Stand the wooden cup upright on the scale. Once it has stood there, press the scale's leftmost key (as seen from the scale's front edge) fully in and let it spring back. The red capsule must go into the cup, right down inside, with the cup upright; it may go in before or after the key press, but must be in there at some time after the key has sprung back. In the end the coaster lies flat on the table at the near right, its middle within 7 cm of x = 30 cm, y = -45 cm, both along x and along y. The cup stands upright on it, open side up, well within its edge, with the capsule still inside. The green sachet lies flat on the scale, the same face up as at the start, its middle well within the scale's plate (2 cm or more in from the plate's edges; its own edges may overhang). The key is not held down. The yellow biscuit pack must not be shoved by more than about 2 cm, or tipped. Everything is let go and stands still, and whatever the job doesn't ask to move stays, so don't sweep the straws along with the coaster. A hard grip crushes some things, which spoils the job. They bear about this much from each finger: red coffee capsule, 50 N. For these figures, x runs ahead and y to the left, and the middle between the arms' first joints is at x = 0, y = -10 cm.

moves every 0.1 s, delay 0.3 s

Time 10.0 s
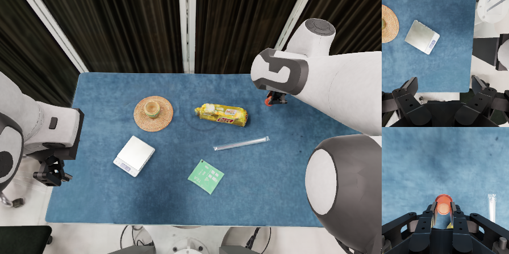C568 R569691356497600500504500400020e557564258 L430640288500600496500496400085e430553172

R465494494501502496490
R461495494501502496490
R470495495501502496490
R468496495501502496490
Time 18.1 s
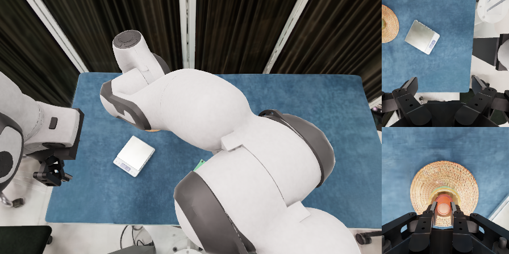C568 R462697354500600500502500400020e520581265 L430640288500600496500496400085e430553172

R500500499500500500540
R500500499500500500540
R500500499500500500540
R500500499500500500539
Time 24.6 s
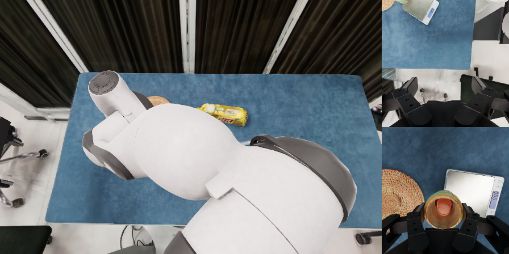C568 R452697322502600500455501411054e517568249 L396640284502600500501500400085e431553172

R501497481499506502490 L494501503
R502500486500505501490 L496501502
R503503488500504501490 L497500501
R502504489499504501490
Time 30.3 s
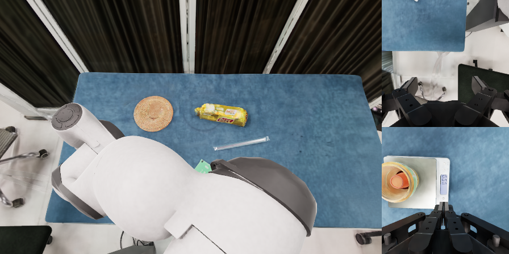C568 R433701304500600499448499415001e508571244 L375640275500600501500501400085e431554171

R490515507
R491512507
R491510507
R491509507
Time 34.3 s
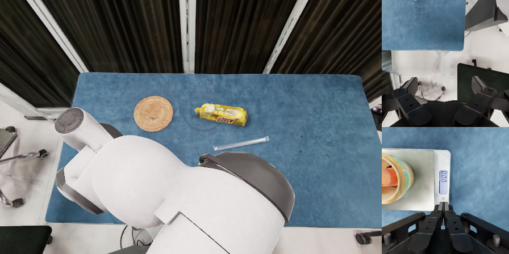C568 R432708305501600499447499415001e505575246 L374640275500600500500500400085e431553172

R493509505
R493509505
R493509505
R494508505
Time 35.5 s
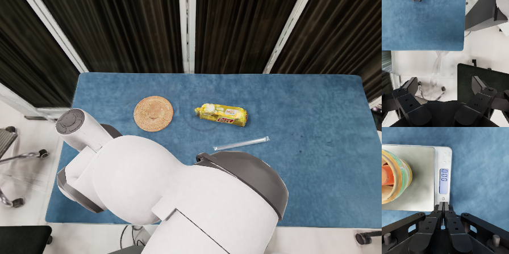C568 R430710306500600500447500415001e504577247 L374640275500600500500500400085e431553172

R500507499
R500507499
R500507499
R500507499
R500507499
R500507499
R500507499
R500507499
R500507499
R500500499 L507507509
R500494500 L514515518
R500490500 L521522527500500500495
R500485499 L525528534499499499495
R501482499 L526529536
R502477498 L525530537
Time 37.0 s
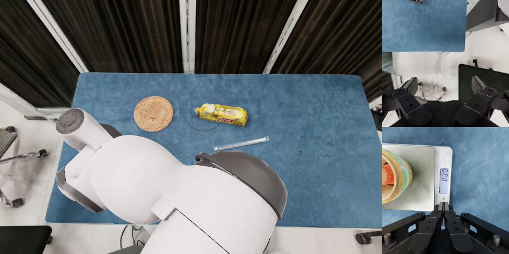C568 R430710306500600500447500415001e504577247 L377642278500600501499501400083e431552174

R504473497 L524530537
R505469495 L524530537499498499500
R508461494 L524530537499498499494
R510454494 L524530537499498499494
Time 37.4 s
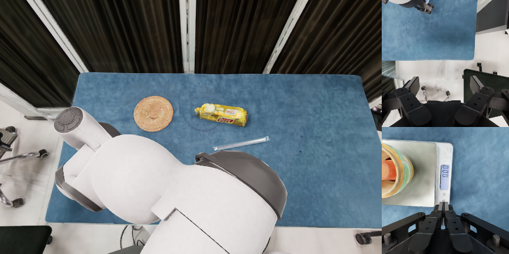C568 R428708307498600501447500415001e505577247 L385650287501600501498501400080e428550181

R511450494 L524530538
R520450501499498498514 L524530539498498499500
R529452508499495499505 L523530540
R538455514499493499500 L523529541
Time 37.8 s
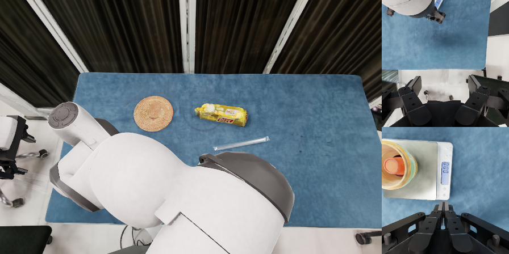C568 R428701308498600501447500415001e506574246 L393658296502600501498501400074e426547192

R547467519499490499504 L522529542498498499493
R552478520498488499508 L523530542498499499493
R554487519498487499505 L522530542
R542490509498490499500 L515523533
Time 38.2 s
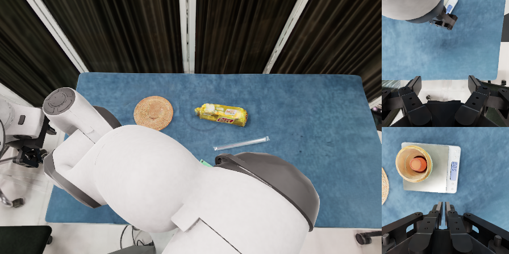C568 R432691314497600502450501413009e511570246 L401666305504600501498501400071e425546204

R539491509498490500508 L516524533
R538490510499489501508 L518524535
R541490515499487502506 L521527539500498500500
R534489510499490503500 L517523532
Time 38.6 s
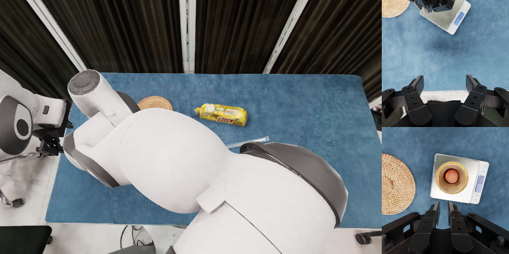C568 R444692323498600502458501409016e515569249 L407673313505600500497500400067e425546216

R535489511499490503508 L518525533499498500494
R534490512499489503508 L519527535499498500494
R537491515499488504505 L522529539
R529491509499491504500 L518524533
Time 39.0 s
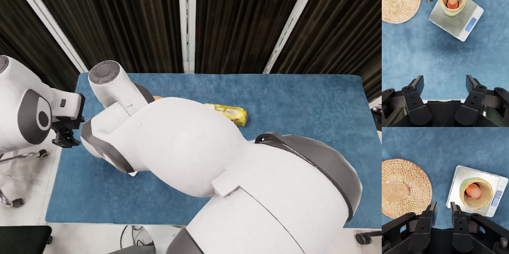C568 R453693331498600502467501406024e519569251 L413678321505600500497501400064e426548226

R530492511499491504508 L519526533499499500500
R530493512498490504508 L520528535
R533495515498488504507 L522530539499498499500
R526495511498491504500 L518525533
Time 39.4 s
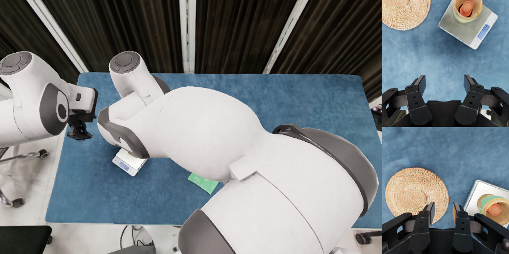C568 R463693338498600502475502403030e523569254 L419684328506600500497500400061e428550235

R526497514498491504508 L519528534499498500493
R526499516499490505508 L520529535500498500493
R528500521499488505506 L523532539
R521498516499491505500 L519527532
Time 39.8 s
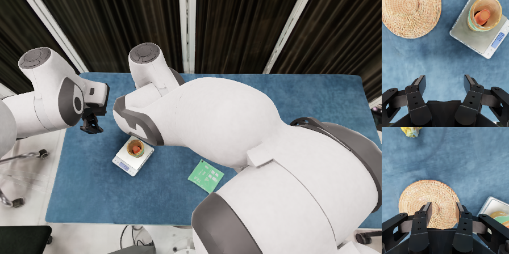C568 R473694344497600502484501401040e526569257 L424690335507600500497500400058e429554244

R518508515499492505500 L520530533499499499500
R514517513499493505500 L520532534
R513523512499493504500 L521533536
R509519509498494504500 L517529530
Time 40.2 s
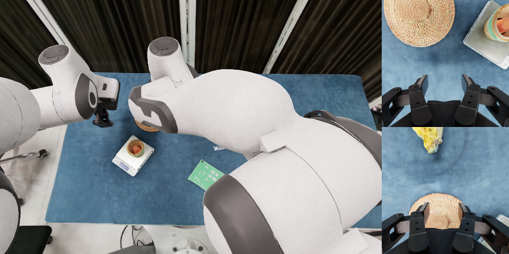C568 R481697350495600502492501400046e529571261 L430696342508600500497500400053e431559253

R504517506498496504500 L514529526
R499513503499497504500 L511528522
R497511501499498504500 L509526519
R496508499499498504500 L508524517
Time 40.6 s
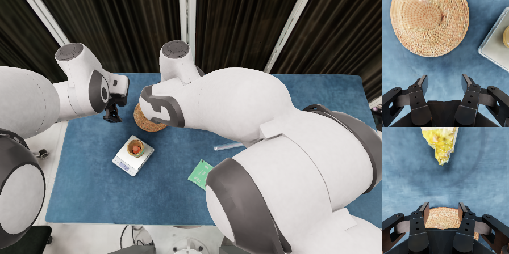C568 R486706354495600501496501400046e530576265 L435703349509600499497499400053e433565260

R497506499499498503500 L508521516
R498501500499498503500 L507517514
R498498500500498503500 L505515512
R498496500500498503500 L504514510
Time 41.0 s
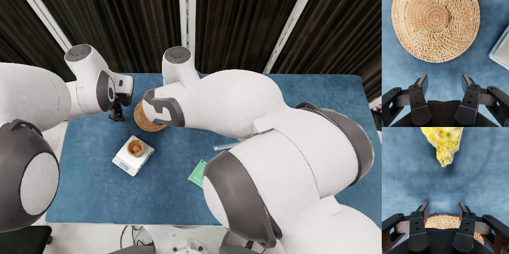C568 R486711354494600500497500400046e530579268 L437708352509600499497499400054e433568264

R498497500500498503500 L503514508
R499499499499498503500 L503514508
R499500499499498503500 L504514507
R499502499499498503500 L504513508
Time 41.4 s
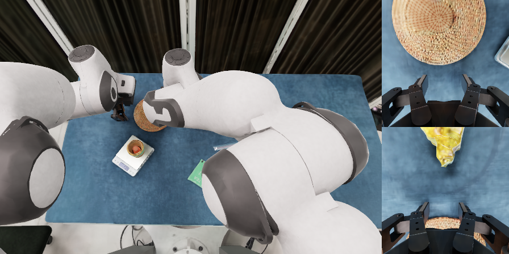C568 R486713354494600501497500400046e529580269 L437710353509600499497499400054e434570265

R499503499499498503500 L504513508
R499504499499498503500 L503513508
R499504499499498503500 L503512508
R499504499499498503500 L503511507
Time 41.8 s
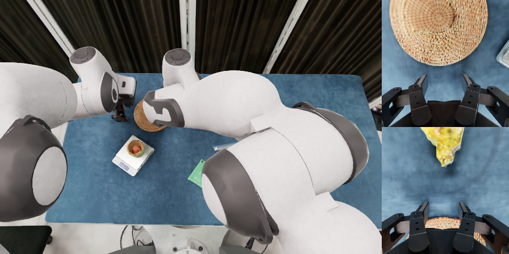C568 R486713354494600501497500400046e529580269 L437711353509600499497499400054e434571266

R499504499499498503500 L503510507
R499504499499498503500 L503509507
R499504499499498503500 L503509507
R499504499499498503500 L503508507
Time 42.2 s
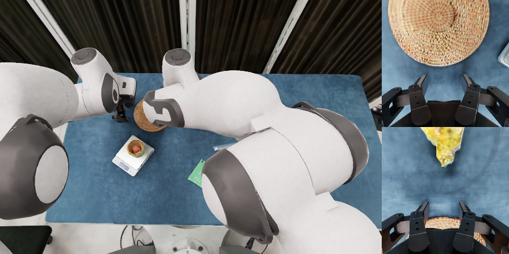C568 R486713354494600501497500400046e529580269 L437712353509600499497499400054e434572267

R499504499499498503500 L503508506
R499504499499498503500 L502506505
R499504499499498503500 L501503503
R499504499499498503500
R499504499499498503500
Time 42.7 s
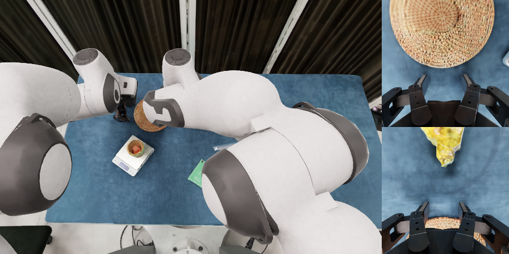C568 R486713354494600501497500400046e529580269 L438714354509600499498499400054e434573268

R499504499499498503500
R499504499499498503500
R499504499499498503500
R497503499499498503500 L502501499
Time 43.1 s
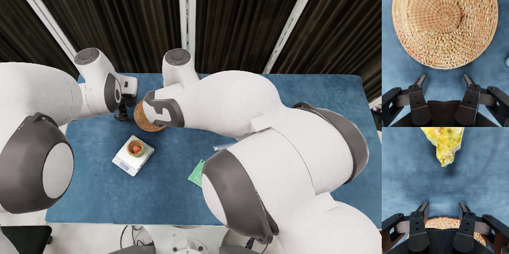C568 R486713354494600501497500400046e529580269 L438714355509600499498500400054e434573268

R495502499499498503500 L504501499
R493501499499498503500 L507501499
R492500499499498503500 L509501499
R490500499499498503500 L510500498
R488499499499498503500 L510497498
R487498499499499503500 L509496497
R486497498499499503500 L509496497
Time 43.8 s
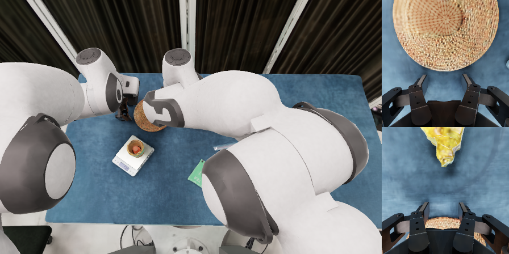C568 R485713354494600501497500400046e529580269 L439714355508600500499500400054e435574268

R485497498499499503500 L508497497
R486497497 L508496497
R486497497 L508496497
R486497497 L508497497
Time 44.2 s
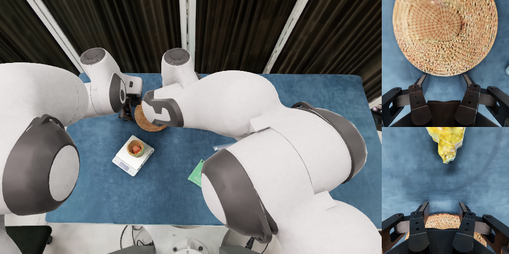C568 R485713354494600501498501400046e529580269 L442714355508600500498500400054e436574268

R486497497 L508497497
R486497497 L508498497
R500500500500500500500 L500500500
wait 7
R498500500 L502499500
R496499500500500501500 L504499500
R493499500 L507499500
R491498500499499502500 L509498500
R490497500 L510497500
R489496500 L511495499
R489487500 L511487499
R489479500 L511479498
R493460497 L514461495
R497443493 L518444491
R496446490 L517449489
R494455488499499502500 L516460487
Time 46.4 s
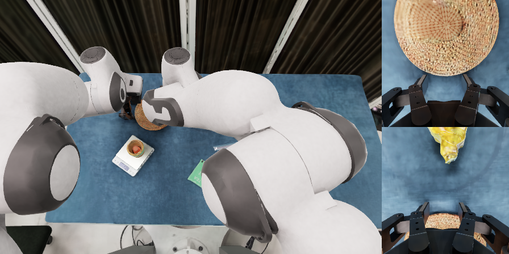C568 R485711356494600501497501400046e530580268 L442712357508600500499501400054e436573267

R492469485499498502500 L513476485
R491480483498498502500 L512488483
R491485483498498502500 L512493483
R491484484498498502500 L511493484
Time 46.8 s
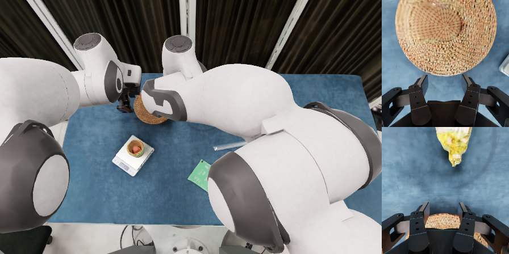C568 R486702358493600502496502400046e531576266 L443701358509600501499501400054e436569264

R490483485498498502500 L511492486
R490482486498498503500 L511491487
R490482486498498503500 L511491487
R502468479498498503500 L525477479
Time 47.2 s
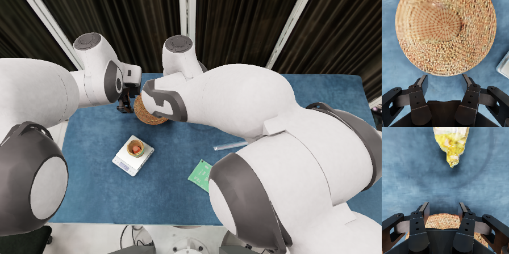C568 R486702357494600502497501400046e532575266 L443702357509600501499501400054e436568263

R513454472498498503500 L539463472
R525452465498498503500 L551461465499500499500
R530455459499497504500 L556464460
R528462456499497504500 L554472457
R527473453498497505500 L552482456
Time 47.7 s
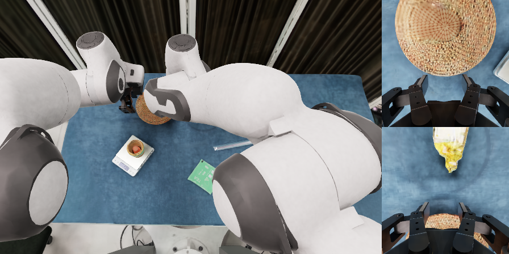C568 R492699356494600502496501400046e534572263 L449698356509600501499501400054e437566260

R525480454499498506500 L551489457
R523484457500498506500 L548493460
R524486458501498506500 L549494461500500499500
R524486459501498506500 L550494462
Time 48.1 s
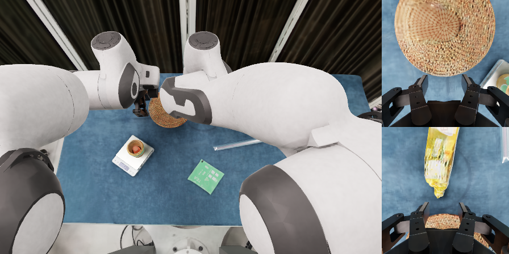C568 R505694348495600500498500400046e540564257 L462693348510600499500499400054e441562254

R523485461501499506500 L548494464
R524485461501499506500 L549493464
R525485461501499506500 L550493465502501498500
R523485462501499505500 L548493465503501498500
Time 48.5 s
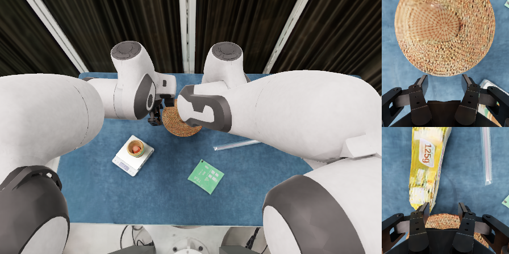C568 R518695341493600499499499400046e545560252 L475694340510599498500498400054e444560252

R524486462502499505500 L549494465503500498500
R524486462502498505500 L549494465
R523487463502498505500 L549493466
R524487462502499505500 L550493466
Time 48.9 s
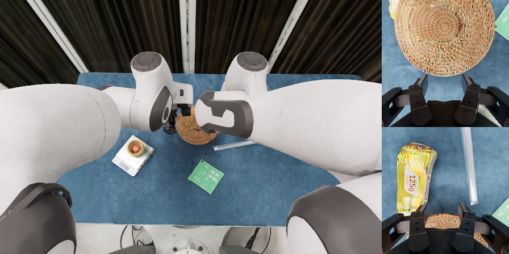C568 R530696334492600499499498400046e549557248 L487695333511599498500498400054e447560250

R525488462502499504500 L550493466
R523488463501499504500 L549493467
R523488463501499504500 L549493467502501498500
R524489464502499504500 L549494468502501498500
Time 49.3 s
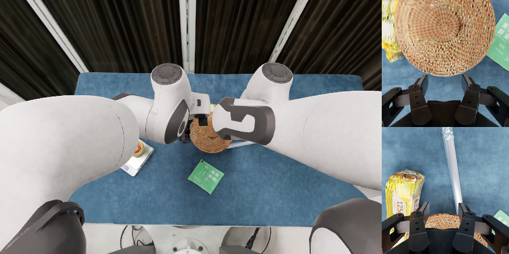C568 R542696326490600499499499400046e552554243 L499696325512599498501498400054e451559248

R522489465502499504500 L548495470503501498500
R523490465502499504500 L549496469503501498500
R524491464502498504500 L550498469503501498500
R523491465502498504500 L548499470503501498500
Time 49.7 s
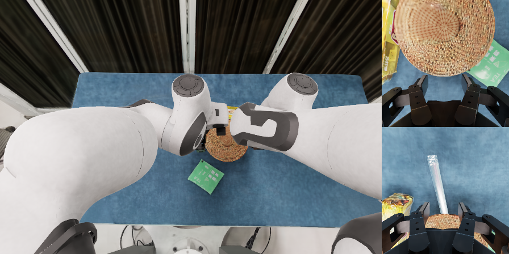C568 R554697319490599499499499400046e555552239 L512696318512599498501497400054e454559246

R523491465502499504500 L549499471503501498500
R524491466502499504500 L549499472502501499500
R523491467502499505500 L548499474502502499500
R524492468502499505500 L549500475502502499500
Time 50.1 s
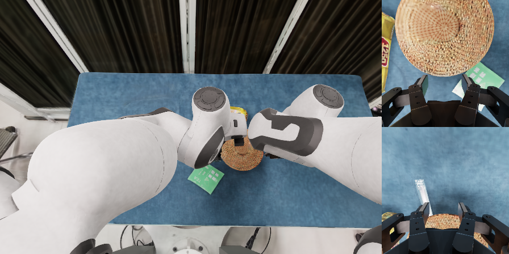C568 R567698312489599498500498400046e558551236 L524697310514599498503498400054e458560244

R524492467502499504500 L550501475502502498500
R523492468502499504500 L548501476503502498500
R522495468502499504500 L548503475503502498500
R523497468502498505500 L548505475503501498500
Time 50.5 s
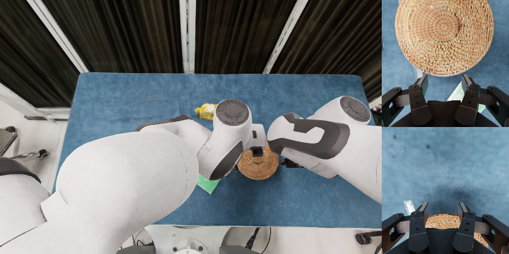C568 R579699305488599498500498400046e561550234 L536698303514599498503498400054e463562243

R521499469502498505500 L547506477502501498500
R515506473502499505500 L541513481502502498500
R507512478501499504500 L533517487503502499500
R500517482501499504500 L526519491503502499500
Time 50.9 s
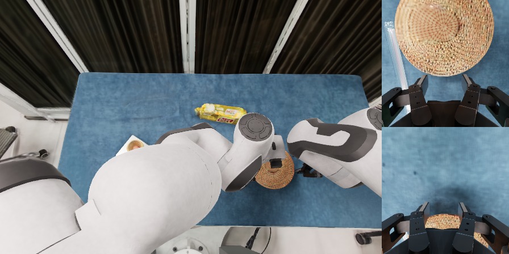C568 R591700298487599499501499400046e564550233 L548700295515599498503498400054e469565242

R495518485501499503500 L522517494503502499500
R491517489501499503500 L517513498503502498500
R488514491500499504500 L514509500503502498500
R486511494500499504500 L511506501503502498500
